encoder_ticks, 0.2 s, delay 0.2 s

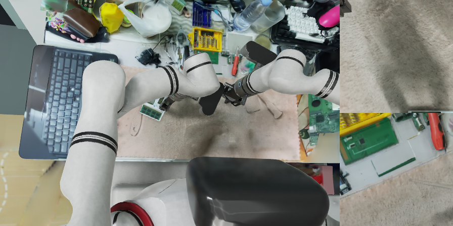R joints 63 79 -147 -88 -101 -73 266, 309 -170 64, 0 0 -100, -36 -93 0, 36. L joints -73 -114 134 60 117 81 -131, 295 11 19, -1 0 -100, -89 46 1, 37. Camera 133 201 858, 14 -24 -96, 2 -97 24
2765,2947,379,1043,902,1214,5071,36,1213,745,3574,2728,3379,2970,560,37

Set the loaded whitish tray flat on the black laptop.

2765,2947,379,1043,902,1214,5071,35,1213,747,3574,2726,3378,2968,564,49
